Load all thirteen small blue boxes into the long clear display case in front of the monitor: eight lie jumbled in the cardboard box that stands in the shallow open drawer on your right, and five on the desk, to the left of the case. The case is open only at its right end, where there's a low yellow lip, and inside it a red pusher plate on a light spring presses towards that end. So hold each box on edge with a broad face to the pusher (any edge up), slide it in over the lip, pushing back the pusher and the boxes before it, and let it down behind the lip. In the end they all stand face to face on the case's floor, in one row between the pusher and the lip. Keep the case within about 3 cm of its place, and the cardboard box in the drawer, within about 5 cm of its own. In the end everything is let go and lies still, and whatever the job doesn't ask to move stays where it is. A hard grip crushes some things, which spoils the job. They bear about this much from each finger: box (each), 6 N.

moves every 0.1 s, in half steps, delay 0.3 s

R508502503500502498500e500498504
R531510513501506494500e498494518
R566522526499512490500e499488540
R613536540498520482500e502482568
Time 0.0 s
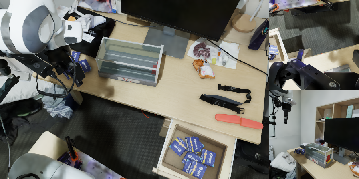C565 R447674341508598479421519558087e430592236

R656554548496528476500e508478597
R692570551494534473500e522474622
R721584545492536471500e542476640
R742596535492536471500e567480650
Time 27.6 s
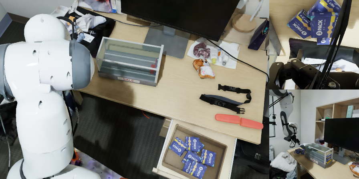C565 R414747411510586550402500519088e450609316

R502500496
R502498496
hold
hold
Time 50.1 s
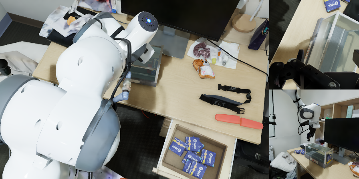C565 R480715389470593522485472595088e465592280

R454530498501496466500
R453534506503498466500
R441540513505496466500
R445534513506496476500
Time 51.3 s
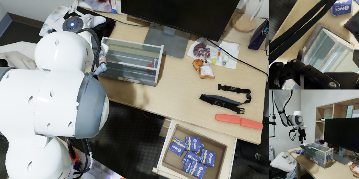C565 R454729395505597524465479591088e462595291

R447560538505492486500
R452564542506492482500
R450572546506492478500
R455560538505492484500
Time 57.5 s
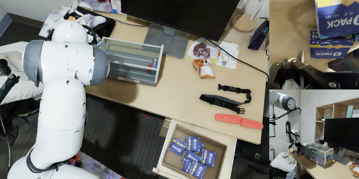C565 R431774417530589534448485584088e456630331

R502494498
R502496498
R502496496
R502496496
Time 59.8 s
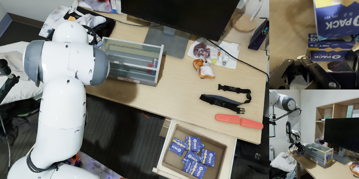C565 R431775417530589534448486584065e456631331

R504424496
R507450493
R507480491
R505498492
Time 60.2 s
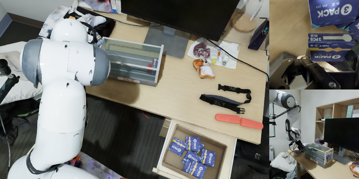C565 R431766418529590534448485584065e457626329

R504504496
R504502500
R502502502
hold
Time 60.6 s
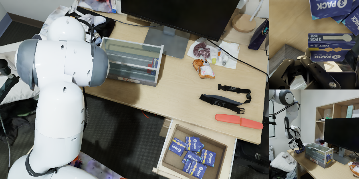C565 R431761417529589534448485584065e457622326

R500500504
R500502504
R500502504
R500502504
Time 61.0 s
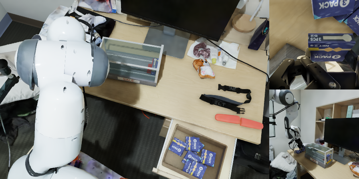C565 R432761417530589534448486584065e457621326

R498502504
R498502504
R508498477
R517494447502502502500
R519494445
R524484428501504508500
R527476418501506516500
R532470406500506520500
R529472418502504518500
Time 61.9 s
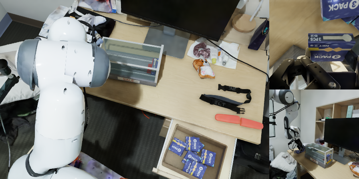C565 R434762411531590532450487586065e459619324

R533470417502506518500
R534470413500506520500
R536468405500508524500
R531470420500506520500
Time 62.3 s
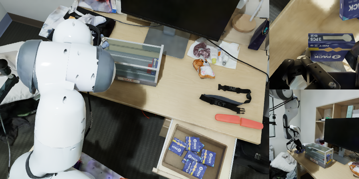C565 R438761402525592530454484587065e462615319

R537468421500508520500
R543466423500508520500
R549464418500508524500
R542468431500506520500
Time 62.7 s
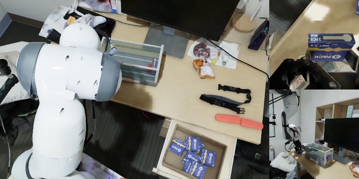C565 R445759390516595527460481590065e467609311

R552466438500506520500
R559464443500508522500
R569462444498508524500
R556466455500506518500
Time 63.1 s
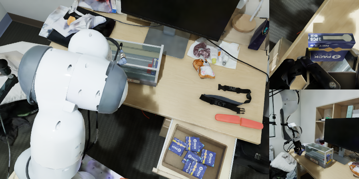C565 R452756381508596525467479592065e471605304

R560468459500504518500
R561468463502506520500
R571468464502506522500
R563474469502504518500
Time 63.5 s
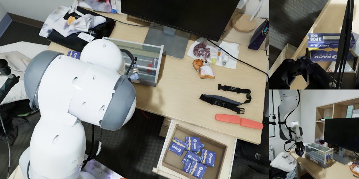C565 R462754375500597522474478594065e475602297

R569482470500506518500
R566488476500506522500
R572488482500508526500
R557492491502506522500
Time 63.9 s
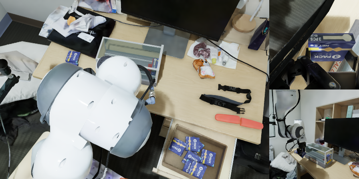C565 R473750370492597522480477595065e484601286

R562492499504506524500
R566492504502508524500
R578490505502508526500
R565490510504508522500e572558428
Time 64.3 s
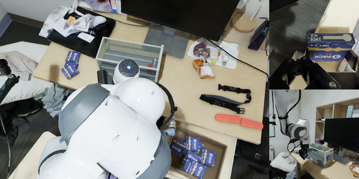C565 R485749364483597520487478597065e494604273

R570490508504508524500e570564428
R574492506504508526500
R586492505502510526500
R571494510504508522500
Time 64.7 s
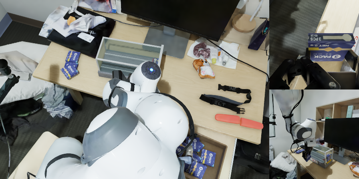C565 R496748362475595519493479598065e503610263

R575494513504510522500
R577496513502510524500
R591496510500510526500
R577500511500508520500
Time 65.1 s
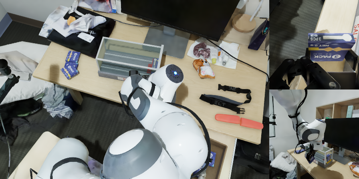C565 R507747360466592519500479598065e510617256

R583504513500510520500
R585510515500510522500
R597512518498512524500
R582514521498510520500
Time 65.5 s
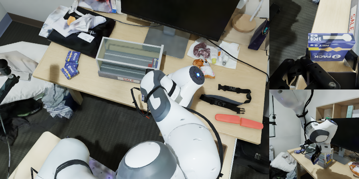C565 R518746360457588520506481598065e514624252

R581518535498510520500
R580522547498508522500
R588522556496510524500
R574524549496508520500
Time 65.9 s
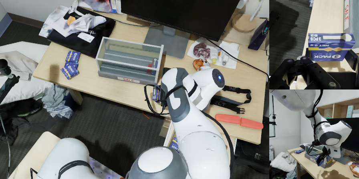C565 R530745361449583522513483598065e519632253

R565528560496510520500
R558530569494510522500
R559532581494512524500
R552532569492510517500
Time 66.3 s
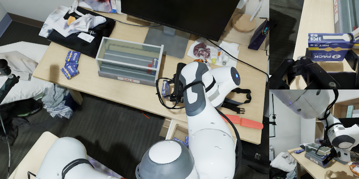C565 R539745368442578523519485597065e523641260

R548538574492512519500
R543540580490512521500
R545542588490514523500
R540542574490514519500
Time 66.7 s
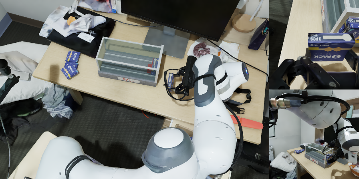C565 R545746378435572525523487597065e525652271

R522548576488518517500
R508552575488520519500
R498552574488522519500
R499550562489520515500
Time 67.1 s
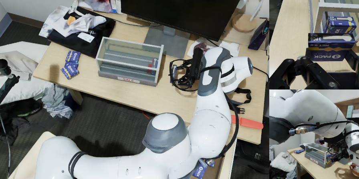C565 R548748390429565527528491596065e524664284

R490546545489514511500
R483540529490508505500
R482534519490504503500
R483528511490502501500e483508531
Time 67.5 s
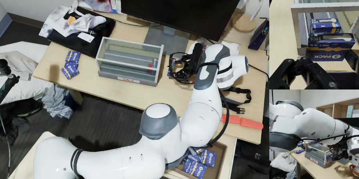C565 R545751401425559531535495593065e521673294

R485526509490502501500e486504527
R488528503490500499500
R490528499490498495500
R492526497490498495500
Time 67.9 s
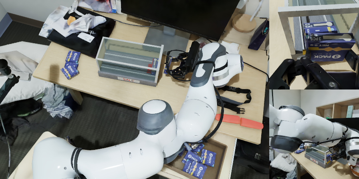C565 R541753405423556532536497593065e519676297

R492526495490498495500
R497526494490498495500
R501526492490498495500
R503526490490500495500
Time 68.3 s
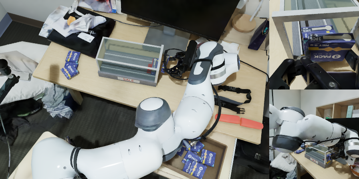C565 R539753406423555531535497594065e518676299

R505524488490500495500e495492512
R507526489490500495500
R507526487491500493500
R507518491493498493500
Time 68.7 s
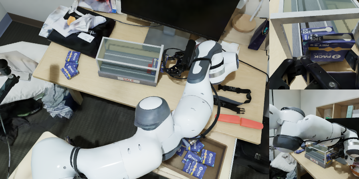C565 R538753407422555530535498594065e517676300

R505508494496498496500
R504502498
hold
hold
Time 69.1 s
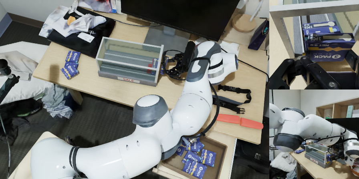C565 R539757405423558528535500594065e517676301

R496500498
R496500498
hold
hold
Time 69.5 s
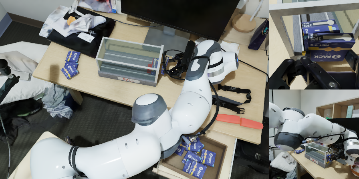C565 R539756405424559528534500594065e516676302

R478504502500494502500
R457508506502488504500
R445508511502484502500
R440510515502482502500
R447512513500484500500
R455512508500484500500
R472512504500490498500
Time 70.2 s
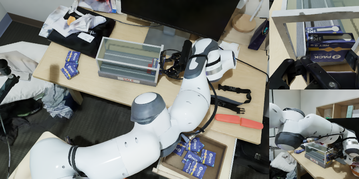C565 R533756406421557523528500596065e515676304

R486518501500494498500
R498524498e491506509
R502528496498500498500
R502528500
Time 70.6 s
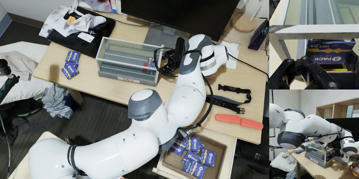C565 R527756408419556518522500598065e514676306

R502524502500504498500
R503522506e498506502
R503524506500506498500
R503522508500506498500
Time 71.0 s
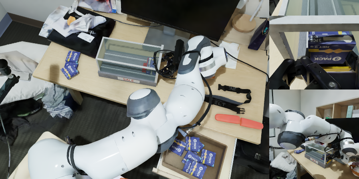C565 R527759406420557517522501598065e513677307

R501518512
R499516512
R499514512
R499514512
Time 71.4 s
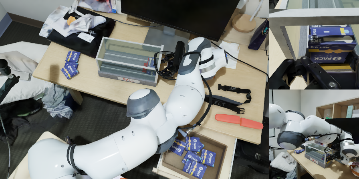C565 R528761406419556518523501597065e513677307

R497512512
R497510508
R497506506
R498504502
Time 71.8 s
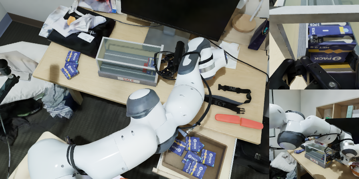C565 R528762406420557519524501597065e513677307

hold
hold
hold
hold
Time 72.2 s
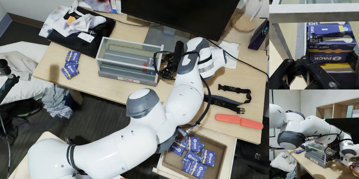C565 R528762407421558519524500597065e513677307

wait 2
R502498500500500502523
R506498499500500502523
R516494495500504500520
R529490492502506500510
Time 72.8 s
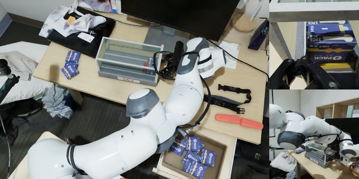C565 R528763407421558519524501597066e513677307

R550476482502510500500
R567466472500512500500
R585440451503504494500
R596416434503494488500
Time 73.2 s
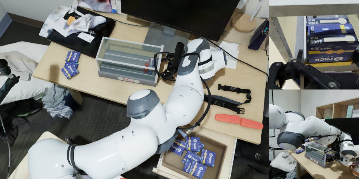C565 R530763406421558521526500596088e514678305

R585386417506480480500
R573368404506468472500
R537356401505466468500
R503348398503468466500
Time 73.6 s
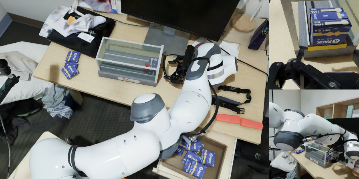C565 R543757400424560526530496595088e517672300

R485390414498476474500
R453400418496478472500
R426406423499478470500
R407420438501478470500
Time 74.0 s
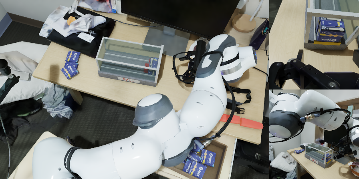C565 R550738392429567523520488597088e520658293

R401430441499478468500
R400444445499480468500e422342447
R426464451498486474500
R425472459500488474500
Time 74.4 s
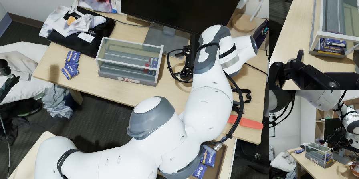C565 R540723387435574520510483598088e517635282

R423474467502488476500
R412472474504488474500
R430472476502490478500
R430474478502488476500
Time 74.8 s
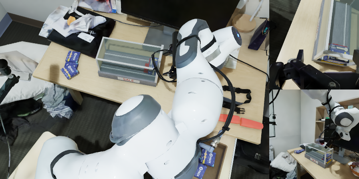C565 R530720384442579516503482598088e511622277

R427476482504488474500
R419478487506488474500
R435480486504490476500
R435482486504490476500
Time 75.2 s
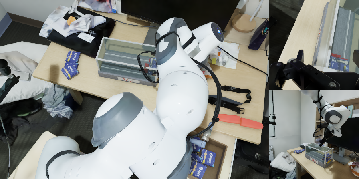C565 R517718384447583516497480598088e503612275

R433484490504488474500
R424484495506486472500
R440484495504488474500
R440488495504488474500
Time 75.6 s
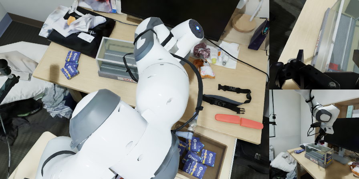C565 R503717384453587517492477597088e494604274

R438490497504488472500e409452506
R428490502505488470500
R444490501504490474500
R444496503502490474500
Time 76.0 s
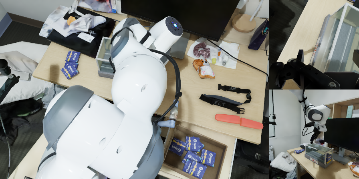C565 R491717385460590517485475596088e485599275

R441498509504490472500
R431500514504490472500
R445498513504492476500
R444502515504492474500
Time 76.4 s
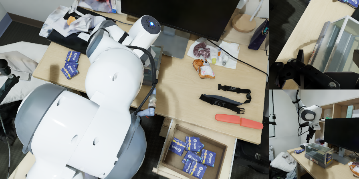C565 R481718385466592518479474594088e478595275

R442504521504492472500
R429506526506490472500
R439500527506492476500e434490522
R435504531506492476500
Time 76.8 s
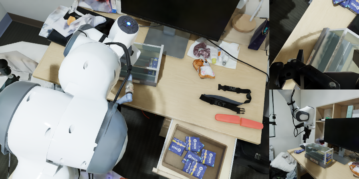C565 R470720386473594518473474593088e470592277

R435506533506490474500
R424510538508488473500
R439504535508490477500
R437508537508490479500
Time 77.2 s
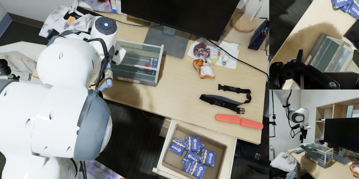C565 R458723388481596520467475591088e463592281

R436514539508490479500
R428524544510488479500
R434518540509490485500
R432524544509490487500
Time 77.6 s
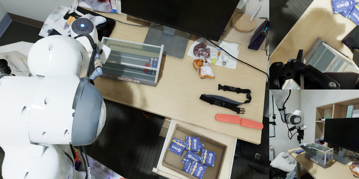C565 R448727390491597521460477589088e460593286

R435530551509490485500
R429538556510490483500
R439532553507492487500
R441538555507490487500
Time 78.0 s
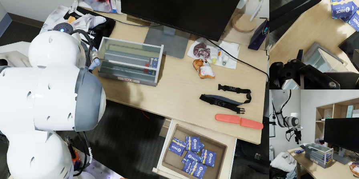C565 R439733392499597524454478586088e460595293

R447546558508490483500
R447554560508490479500
R457546555508492483500
R457550558508492481500
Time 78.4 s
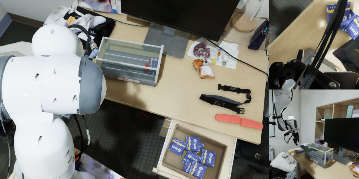C565 R430739394503597526450479584088e459599300

R460554563508492479500
R462556563510492477500
R465550559510492481500
R469544558508494483500
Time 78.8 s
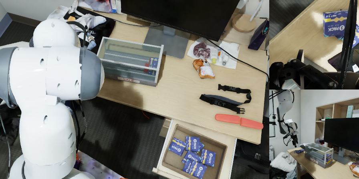C565 R422749398508596528444481581088e456606311

R477536556507496487500
R483528555507496489500
R486522551509496489500
R490516547509498489500
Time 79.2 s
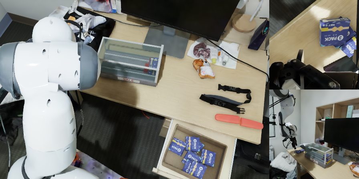C565 R417757401513595529441484579088e453612318

R492508543509498491500
R492504541507498491500
R493502540507498491500
R495504540507498491500
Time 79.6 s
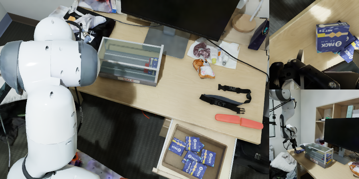C565 R415762403514594530440484578088e452616322

R493506540507498491500
R495502538507498491500
R497498536509500491500
R499492534509500493500
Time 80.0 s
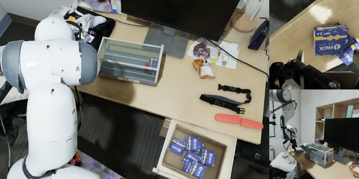C565 R414764404514594530440484578088e452618324

R501490532509498493500
R501488532507498493500
R501488532507498493500
R500490528507500493500
